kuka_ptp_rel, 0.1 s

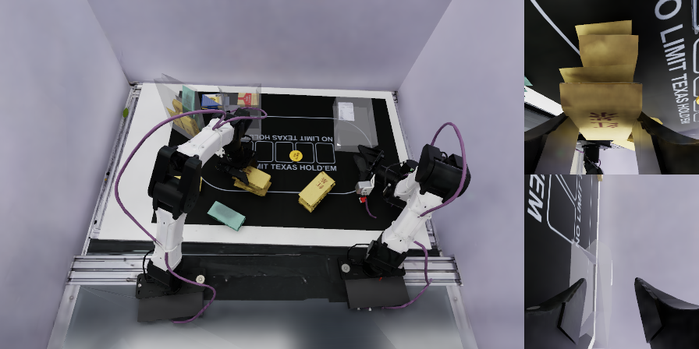R joints -30 120 30 65 -79 -113, 381 -341 71, 65 76 -6, 5 4 100, 57. L joints -31 122 98 -68 9 -86, 319 54 73, -9 -11 -99, 84 -54 -1, 54. Camera -147 67 933, 48 -6 -88, -8 -100 2

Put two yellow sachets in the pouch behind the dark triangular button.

R: GRIP(55.7)
L: PTP_REL {A1 0.06, A2 -1.90, A3 2.32, A4 2.24, A5 -2.39, A6 5.49}
L: GRIP(34.8)
